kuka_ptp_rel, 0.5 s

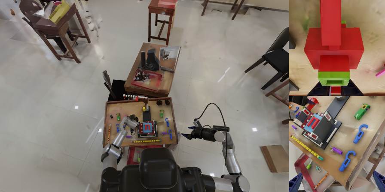R joints 8 -66 -19 -105 -110 70 -121, 341 -313 227, 41 66 -63, 57 -72 -39, 103. L joints -47 19 -27 -65 19 66 -122, 546 143 27, 41 0 -91, 2 100 1, 15. Camera 51 19 1338, 50 -1 -87, -4 -100 -2

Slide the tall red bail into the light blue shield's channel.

L: PTP_REL {A1 -0.34, A2 2.03, A3 1.05, A4 -6.87, A5 1.25, A6 6.40, A7 -0.58}
L: GRIP(0.0)
